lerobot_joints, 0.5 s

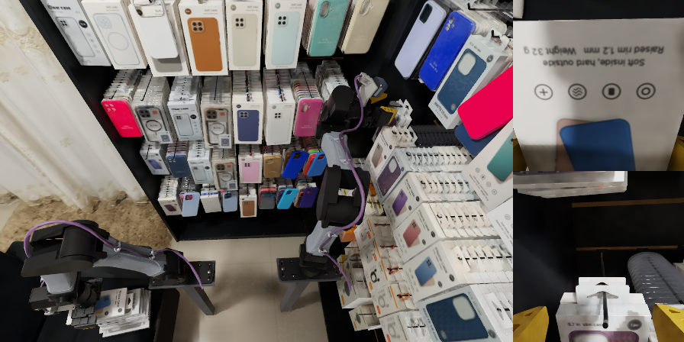R joints -10 91 74 42 75 -23, 348 -432 722, 6 -99 11, -100 -7 -3, 66. L joints 101 119 48 -10 -1 2, -64 526 204, -5 15 -99, 99 15 -3, 87. Camera -245 -3 1192, 60 -5 -80, -5 -100 2
{"right_j1.pos": -9.8, "right_j2.pos": 90.7, "right_j3.pos": 74.1, "right_j4.pos": 42.4, "right_j5.pos": 75.3, "right_j6.pos": -23.1, "right_grip.pos": 71, "left_j1.pos": 100.7, "left_j2.pos": 119.4, "left_j3.pos": 48.2, "left_j4.pos": -9.9, "left_j5.pos": -1.1, "left_j6.pos": 2.1, "left_grip.pos": 94}

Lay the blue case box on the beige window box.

{"right_j1.pos": -10.5, "right_j2.pos": 91.8, "right_j3.pos": 75.0, "right_j4.pos": 43.2, "right_j5.pos": 75.8, "right_j6.pos": -24.6, "right_grip.pos": 71, "left_j1.pos": 101.0, "left_j2.pos": 120.9, "left_j3.pos": 48.2, "left_j4.pos": -12.7, "left_j5.pos": -2.1, "left_j6.pos": 3.1, "left_grip.pos": 90}
